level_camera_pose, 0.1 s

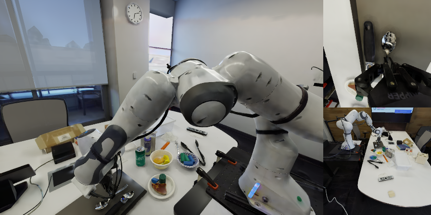R -212 610 443, 19 98 0, -78 16 60, 10. Camera 657, 1 34 94, 100 -4 0
R447653361519598500422516560010

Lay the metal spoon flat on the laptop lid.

R445655359521598498421518559000
